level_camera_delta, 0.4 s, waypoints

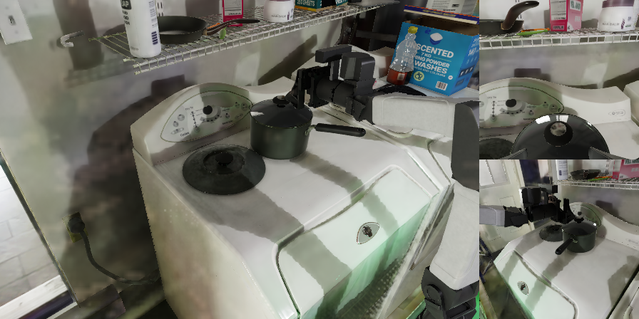R 164 377 830, -54 10 84, 84 0 54, 74. Camera 583, 0 58 81, 100 0 0

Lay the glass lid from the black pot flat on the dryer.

R470518550500500499501
